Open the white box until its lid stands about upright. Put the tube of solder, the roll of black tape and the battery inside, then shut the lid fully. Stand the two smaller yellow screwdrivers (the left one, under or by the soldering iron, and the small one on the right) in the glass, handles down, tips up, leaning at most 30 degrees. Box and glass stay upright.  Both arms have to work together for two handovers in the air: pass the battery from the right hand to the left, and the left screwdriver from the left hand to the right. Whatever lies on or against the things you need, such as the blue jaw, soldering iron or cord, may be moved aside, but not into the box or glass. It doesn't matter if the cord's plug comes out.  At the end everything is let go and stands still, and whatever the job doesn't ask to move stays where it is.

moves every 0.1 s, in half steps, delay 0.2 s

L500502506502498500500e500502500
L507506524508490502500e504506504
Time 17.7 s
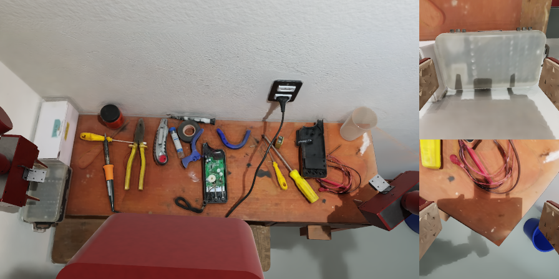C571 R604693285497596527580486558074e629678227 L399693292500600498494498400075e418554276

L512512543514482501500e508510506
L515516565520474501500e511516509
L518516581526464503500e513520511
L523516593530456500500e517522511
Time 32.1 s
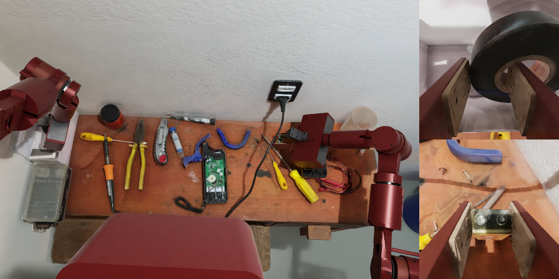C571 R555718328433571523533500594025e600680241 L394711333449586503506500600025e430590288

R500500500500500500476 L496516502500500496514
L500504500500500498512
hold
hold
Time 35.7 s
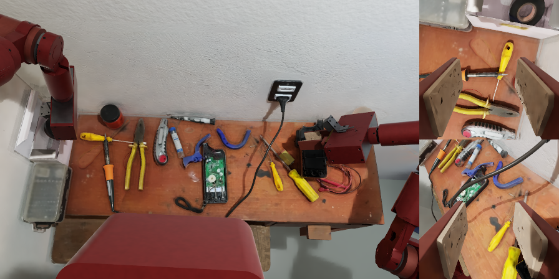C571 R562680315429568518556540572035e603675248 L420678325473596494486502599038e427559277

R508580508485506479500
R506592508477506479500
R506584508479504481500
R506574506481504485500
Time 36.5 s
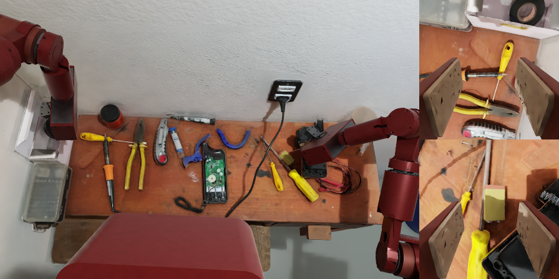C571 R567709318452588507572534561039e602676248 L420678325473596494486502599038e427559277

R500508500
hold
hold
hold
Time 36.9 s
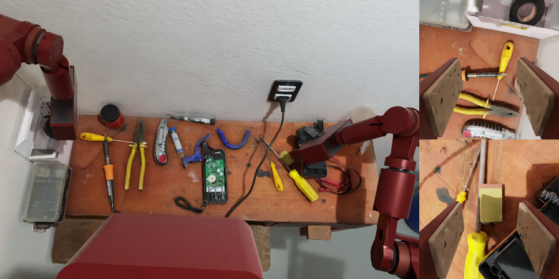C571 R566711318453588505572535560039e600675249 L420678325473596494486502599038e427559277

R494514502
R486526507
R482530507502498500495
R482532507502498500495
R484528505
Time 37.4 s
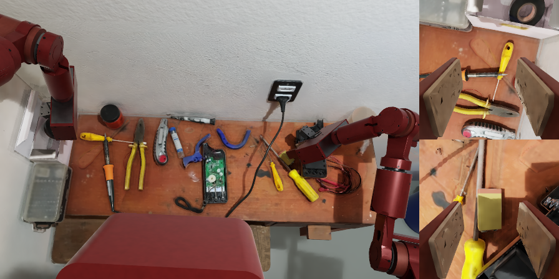C571 R565714319453588506572534560038e599676249 L420678325473596494486502599038e427559277

R486522503
R490518501e478502497
R490518501e476502497
R492514500
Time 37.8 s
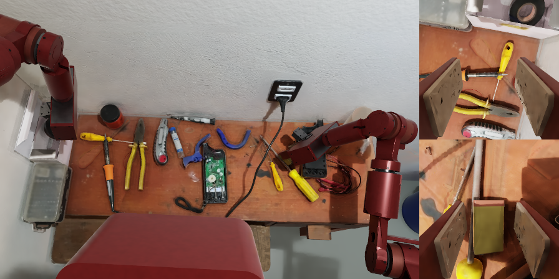C571 R562720320453588506572534561035e596676248 L420678325473596494486502599038e427559277

R496506500
R498502500500500500465
R500502500500500500465
R500500500500500500475
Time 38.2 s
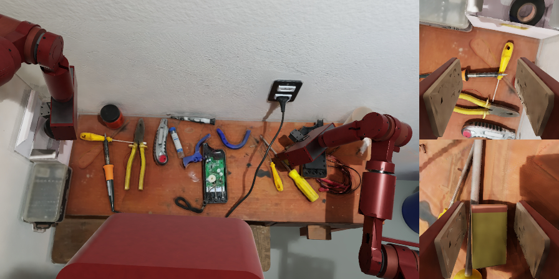C571 R560722320453588506572534561031e594677247 L420678325473596494486502599038e427559277

R500500500500500500475
R500500500500500500475
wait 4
R506482500 L510488497502494496500
R512462501 L520478495502488492500
R510444501500504502490 L538464494503482488500
R506432498498506504490 L550454491505476484500
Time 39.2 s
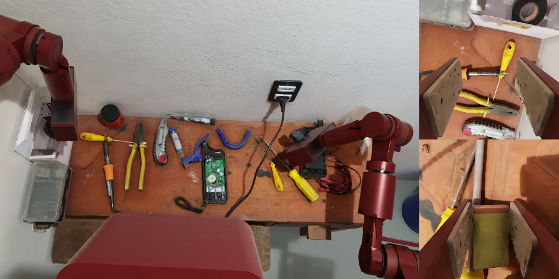C571 R560720320453588505571534561026e594677248 L422677324474596493483502599038e427558277

R494416496499518512490 L564440489505470480500
R484404497497530520490 L573430486505466478500
R478394495497536524490 L577426486505464478500
R472386495497540526490e452494502 L579424486505464476500
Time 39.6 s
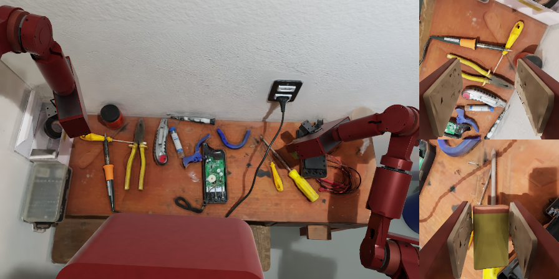C571 R561703320449585510576539552026e593675250 L434666321489599493463502593038e425551271

R470384496497540526490e446488507 L583430486507464476500e484456459
R468382498497540526490 L585436486509462476500
R454392496489544529490 L591446483507460474500
R438398495484548531490 L597456481507460472500
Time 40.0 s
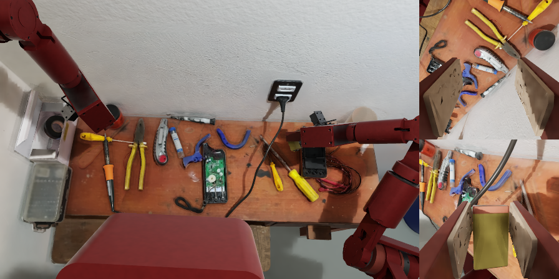C571 R555679319438574526578556526026e583673250 L452651318509600497439508579038e423541263

R414422496474550531490 L601470481507460474500
R396446497464550534490e419482486 L603482481507458474500
R386470496458546532490e427486474 L603494481507458474500
R382488494456542530490 L601500481507460474500
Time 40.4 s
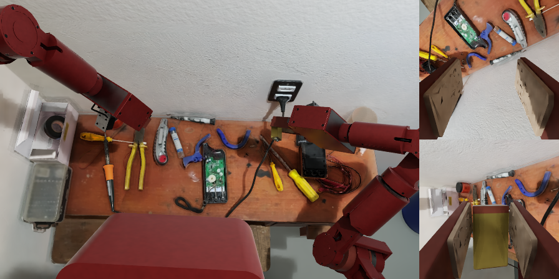C571 R539659318434565539565575485026e566668251 L473642314529595508419520556038e424535254

R396494495461536526490 L585504482505468478500
R410494495467530522490e473500479 L569506484503472484500
R442496497479520515490e504510494 L544502492501482490500
R470498500490508507490 L520500495502492494500e490500509
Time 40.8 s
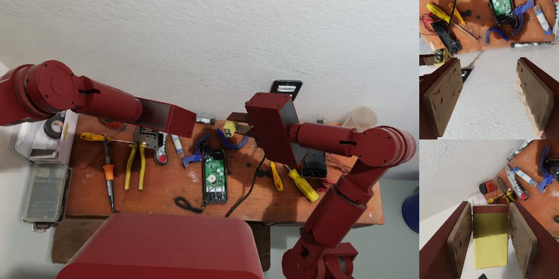C571 R516656317433562540536575444026e550664245 L493643310542588522412534533038e428533249

R482498499492506504490 L514500497502494496500e487500511
R486500501494506504490 L514500497502496496500
R492500500e522512507 L506500500
Re524510509
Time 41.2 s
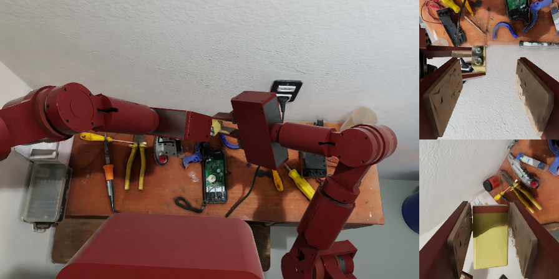C571 R509656317433562540527571435026e550665244 L499643308544586527411537527038e429534250

hold
hold
hold
hold
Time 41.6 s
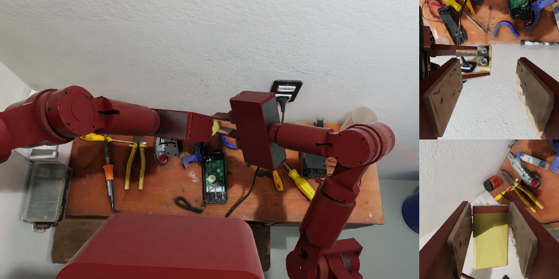C571 R509656317433562540526570434026e553667244 L500643308545585527411538526038e429534250

hold
L512514503502500502500
L524528507506500504500
L524534507
L522534509
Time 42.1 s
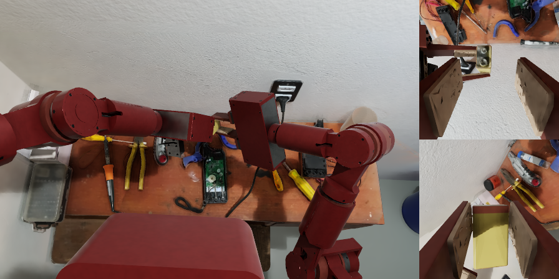C571 R509656317433562540526570434026e553667244 L501645309544585528411537526038e430535251

L518532507
L514528507
L506516504500500500463
L500504500500500500463
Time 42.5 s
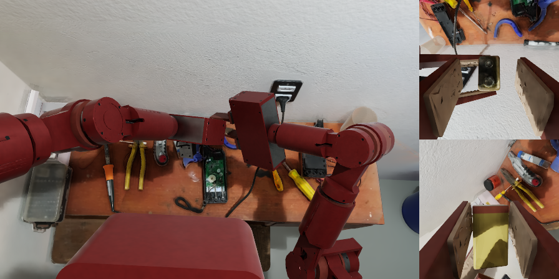C571 R508656317433562540526570434026e553667244 L505652311543585529411536527038e434539255

L500500500500500500486
L500500500502500500486
L500500500500500500486
hold
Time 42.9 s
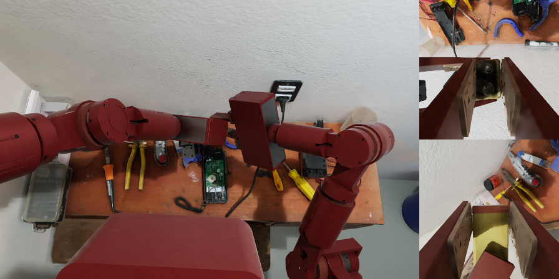C571 R509656317433562540526570434026e553667244 L506653311543585530411536527015e435541256

hold
hold
hold
R500500500500500500517
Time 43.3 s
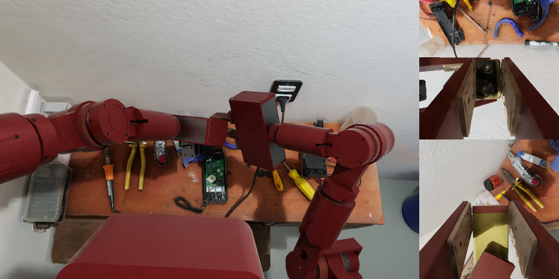C571 R509656317433562540525570434026e553667244 L506653311543585530411536527015e435541256

R500500500500500500517
R500500500500500500507
hold
hold
hold
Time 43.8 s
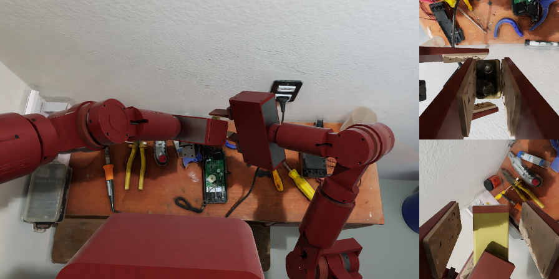C571 R509656317433562540525570434043e553667244 L506653311543585530411536527015e435540256

R518504499 L492482494
R534508500 L481466487
R554516501509494489500e565524517 L462470494500508506490
R566520501517488481500e585530522 L446480505499514512490
R574526500530478466500 L424500510495526520490
R572526500542470454500 L406516511493538528490
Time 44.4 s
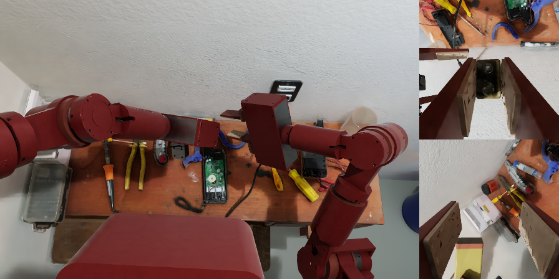C571 R517658317434563541531572438043e561670246 L500648309542587527411533530016e432537253

R582534502547466445500 L391520514492544532490
R592542503549460441500 L381520514490546535490e470514536
R594560501537460444500 L379522514490546535490e472518539
R592574501527464447500e578526466 L379524514492548534490
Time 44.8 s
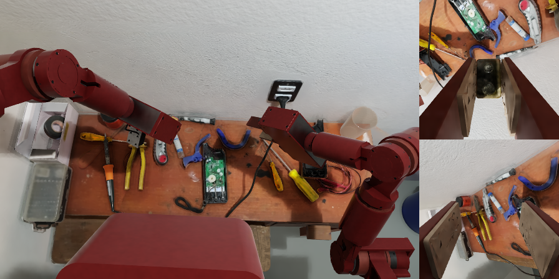C571 R534664317448570548569568476043e580675248 L479651312527596512418516555015e428537255

R586588500514468455500e556522463 L381532516492546534490
R578596498500472462500 L383540518492544534490
R572596498496476464500 L389550516490544535490
R570592498494478466500 L395556515490544533490
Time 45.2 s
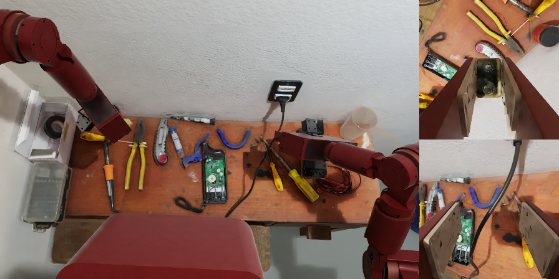C571 R553681318462579548592538510043e597680243 L452657316502600500441501581015e425542263

R552580499492480470500e515506483 L399564519492542530490
R534568500493486476500e493508488 L403572523494538530490
R492560498485492489500 L409578521493538528490
R460556498480496495500 L411580519493538526490
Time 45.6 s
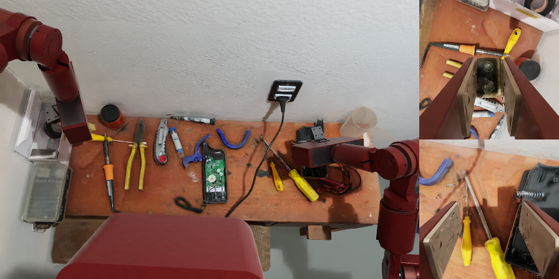C571 R566700318475589540596516524043e605681240 L429669320477597496471497596015e426551272

R444546497480498499500 L423570516493532522490
R440538495480500501500e429494518 L435560513495526520490
R456524494486500501500e436498507 L452544510497518514490
R470510494492500500500 L468530506497514510490e491526518
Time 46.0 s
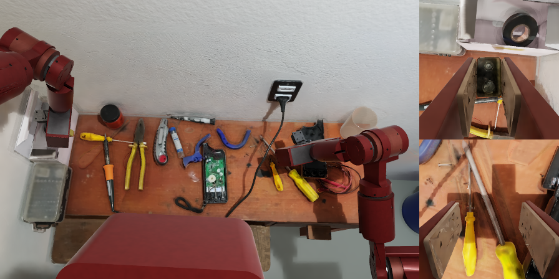C571 R558711317478594526596516525043e598680242 L410685325459591501498498600015e428563279

R482506497 L484514503498508506490e487512513
R488506497 L496504500
R494504498e480500495
Re484500497
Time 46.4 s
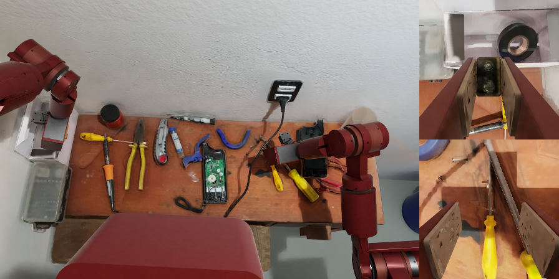C571 R552714316478595520595517524043e590680243 L405690326453588504508500600015e428568282

hold
hold
hold
R498516502500500496480 L486508499500498500490
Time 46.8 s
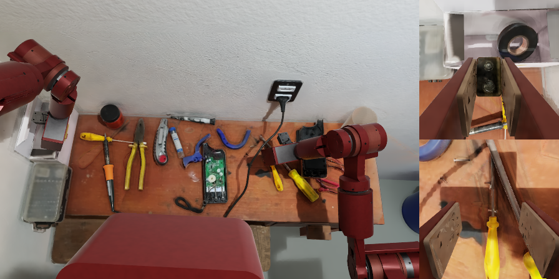C571 R551714316478595521595517524043e588680243 L405690326453588504508500600015e428568282

R494530506503500490480 L470516500500496502490
R494534508505500488482 L458526498500496504490
R494534508503498490486e473504485 L452532498500498504490
R496526506502498496495e471504485 L466540500500498504490
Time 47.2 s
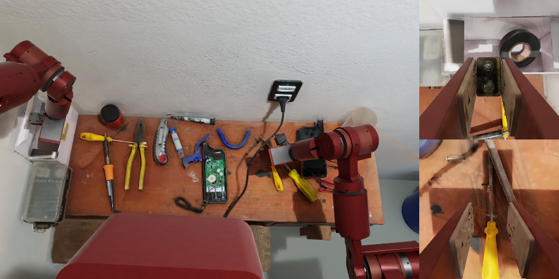C571 R551718317482596522596512525019e587681242 L401692326452588503506500600015e427570284

R494520504 L480548499500500506490
R498514504 L488552499
R500508502 L494554498500500504490
R500504500 L494546498500500500490
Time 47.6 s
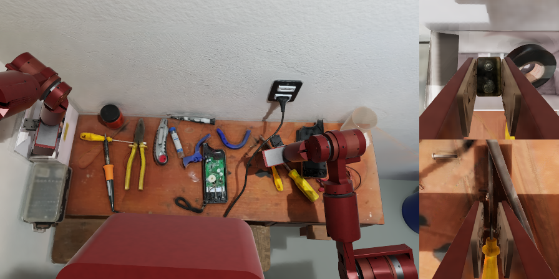C571 R550724318485596523596509525009e583681240 L393701326449586502504500600015e425577287

R500504502e478500493 L494540496
R498504502e474500491 L496534498498500494490
R496502498 L498530498497498490490e469514514
R500500500500500500491 L498516498500498494514
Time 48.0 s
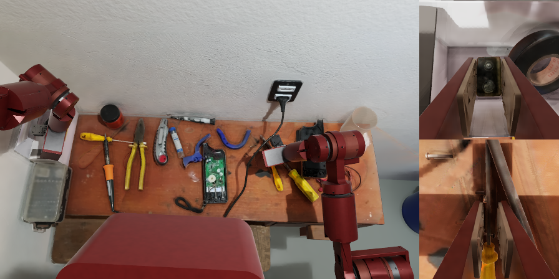C571 R550725319485596523596509525009e581681239 L393711326449586503505500600015e426585289

R500502500500500500491 L498504498500500500506
hold
hold
hold
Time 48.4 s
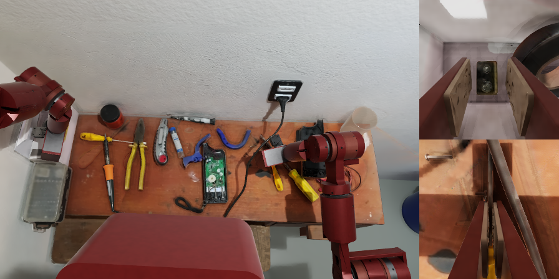C571 R550725319485596523596509525002e580681239 L392714326452588502504500600023e422586291

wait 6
R502494500494500498499 L510482499
R502490498488502497499 L518462499500502500500
R505488484492502496499 L526444499
R509488472496500498499 L534434498
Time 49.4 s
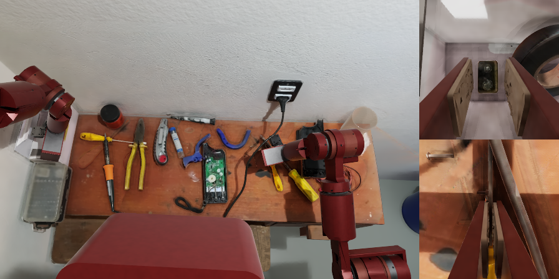C571 R550725319486597520596509525002e580681239 L393711326452588502504500600022e423584290

R514482463 L550432501504486496500
R516476463504500502499e494514468 L560434503508474494500
R525460481512500503499e498514466 L574456500511454485500
R536446494516500505499 L588476495517434479500
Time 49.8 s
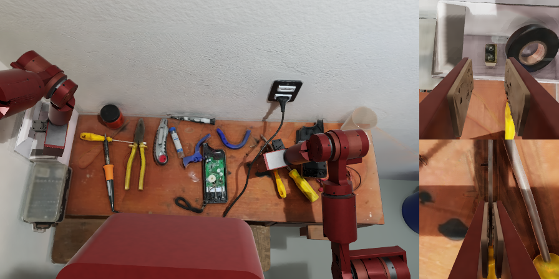C571 R552721312487597518597509525002e580681239 L402698325453588500497498600022e426574286

R559448519526498507499 L598482493519424477506
R578458540533498510499 L604480495519420473506
R590450545543500514499 L608490498519418473500
R594438545549500516499 L612498498519416473500
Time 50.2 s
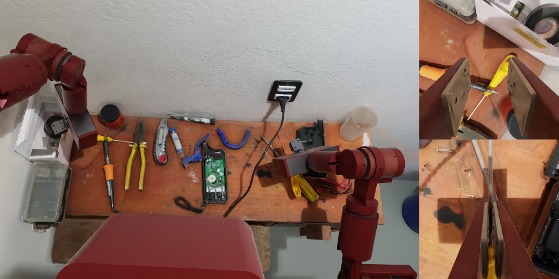C571 R561710314481592533596509528002e585684232 L422692324470595492446490584026e427570284

R587420526555498517499 L616514500519418473500
R577402510563498519499 L616526504519420475500
R570398500565498521499 L615536508519424477500
R564396495565498521499 L613542512519426477500
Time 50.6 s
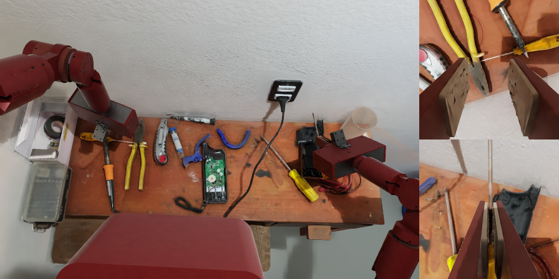C571 R580694322470568566594509533002e597688218 L447693325495600497405497531027e430568282

R562400495561498521499 L603546513517434479500e538534498
R560406499559498521499 L595548515515444481500e540542498
R559434523553498519499 L569556508507468490500
R556460543547498520499 L544564504502488496500
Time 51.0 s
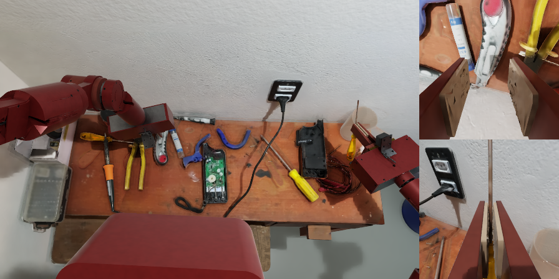C571 R594670322460523589592504540002e601690201 L470702327510599513404513477027e439574280

R551480559541498518499 L522550501
R548496570537498516499 L508532498
R527502555520498509499 L504520500
R508506542506500504499 L504516500
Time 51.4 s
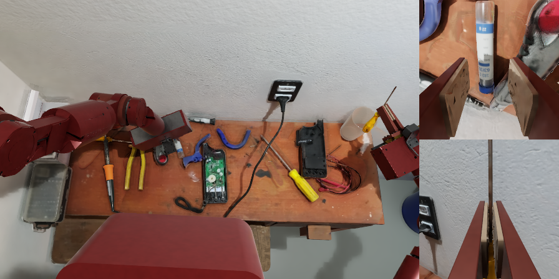C571 R606664332458487590591500542002e599690208 L479713328512598516407517467027e444585281

R503506522 L502508500e490508509
R500500504 Le490502507
hold
hold
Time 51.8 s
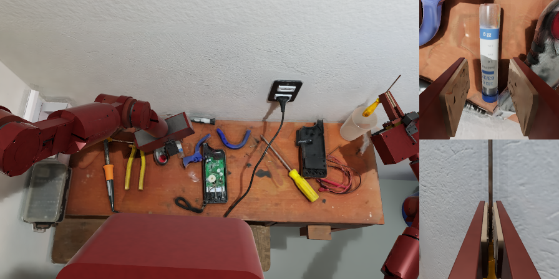C571 R608665340458480589591500542002e598688217 L480716328512598516407517467027e445587282

hold
R502516502 L500510506
R502532506498500500499 L501520512
R502548508494500502499 L501526510
R502562506492500500499 L500528506
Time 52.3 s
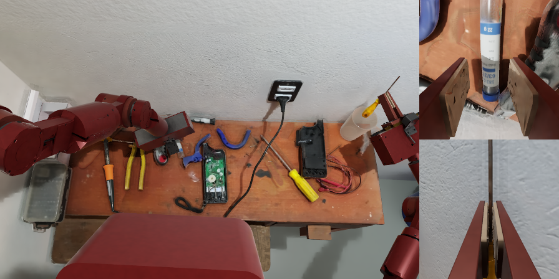C571 R609667340458480589591500542002e598688217 L480717329513598516407517468027e444589282

R500566506492500500499 L500528504
R500564506494500500499 L500528502
R500554504496500500499 L500520500
R500544502496500502499 L500510500
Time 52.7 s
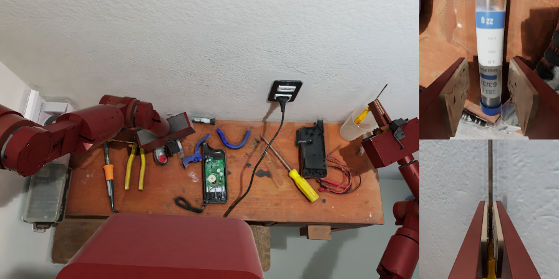C571 R609681341459485590591502542002e597688218 L480723331513598516407517468027e444595283

R500536502 L500504500500498500473
R500530502498498500499 L500502498500498500473
R500516502498498500514 L500498502500496500484e488500507
R502504502500500500513 L500498500500500500485e488498507
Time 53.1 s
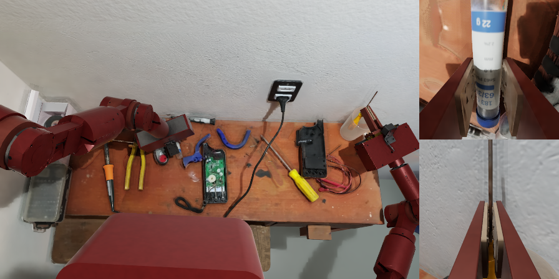C571 R608690342458487590590504543002e597688219 L479725331512598516407517468017e444597284

R500500500 L498500500500502500485
hold
hold
hold
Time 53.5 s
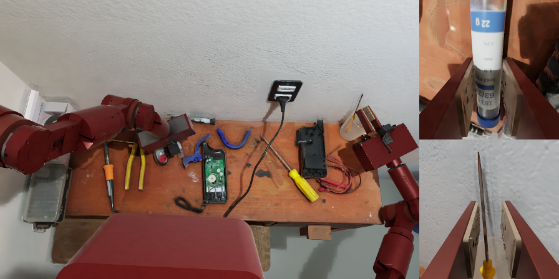C571 R608692342458487590590504543015e598687220 L480724331512598516407517467016e443596284

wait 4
R507500486 L500480498
R514498469 L498460496
R520498457 L486440495500502502490
R523498447 L474426491500502504490
R525492443498500500510 L443426487501506510490
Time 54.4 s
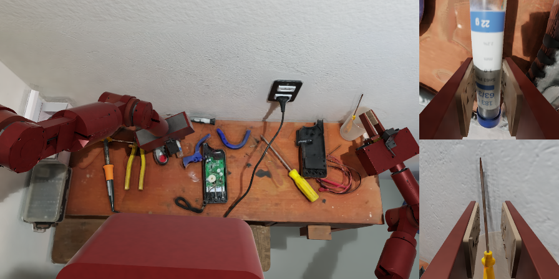C571 R610691338458487590590504543015e598688217 L479719330512598516407517467016e442591284

R527486441498500500510 L415432480499510516490
R522488455500500498507 L401432479499510518490
R514492467500500500505 L395432479499510520490
R507496484 L391442482497512524490
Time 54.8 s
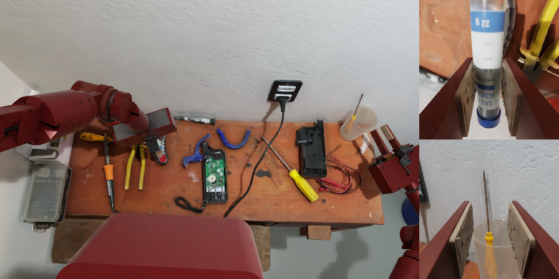C571 R616689326458487590590505543027e599689208 L465704326504599515404508472016e439574280

L387450484497514524490e473448481
L381466488497516528490e477464487
L377478492498518532490
L378494494496520532490
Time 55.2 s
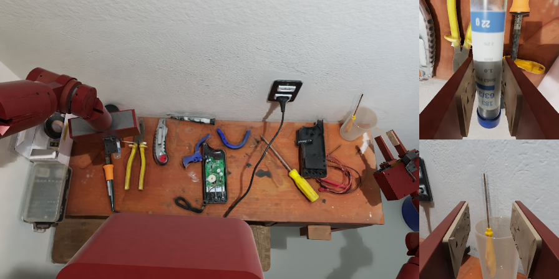C571 R617688323458487590590505543029e600689205 L440692322487598513402489482016e434562276

L380506494494520534490
L394510497496518530490
L408508503497516526490
L434504501497512520490
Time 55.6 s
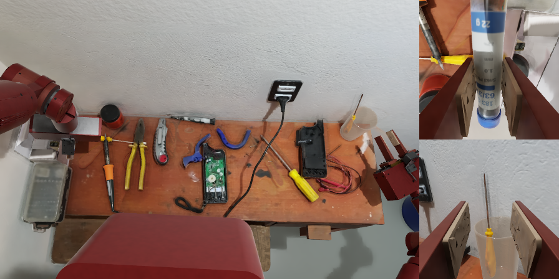C571 R617688323458487590590505543029e600689205 L413691321465593513406465496016e435561275

L456504498499508514490
L478502499500504506490
Le490500505
Le490498505
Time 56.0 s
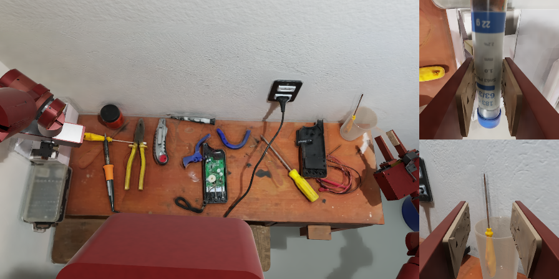C571 R617688323458487590590505543029e600689205 L400692321454587515412453504016e437565276

hold
hold
hold
L497510516500498500490
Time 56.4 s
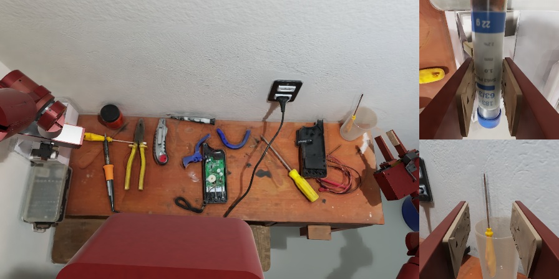C571 R617688323458487590590505543029e600689205 L400692321453587515412452505016e436566277

L492520534500496498490
L482528543498496500490
L477530549498496500490
L480534539
L479536525
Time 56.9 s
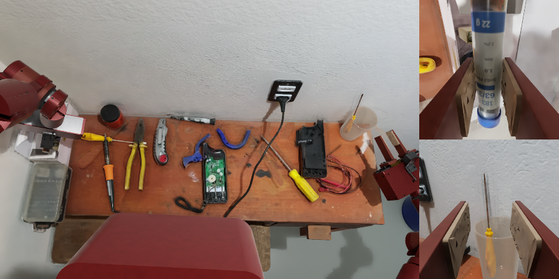C571 R617688323458487590590505543029e600689205 L398697329453587514412453503016e432571281

L481534515
L482534509
L482532505
L482528503
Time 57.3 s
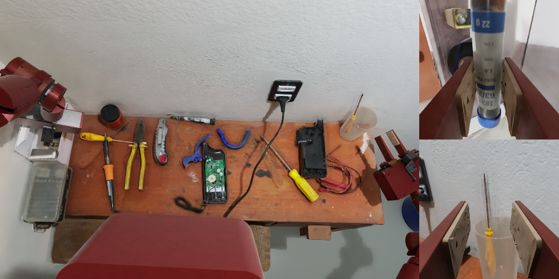C571 R617688323458487590590505543029e600689205 L393704334453587513412453502016e428579286

L490516503502500500514
L498504500502500502508
hold
Le488498505
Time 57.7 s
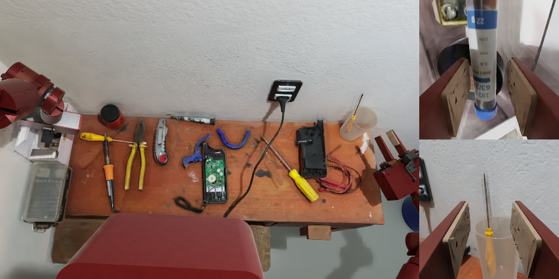C571 R617688323458487590590505543029e600689205 L390708335453587514412453502026e426583288

Le486498505
hold
hold
hold
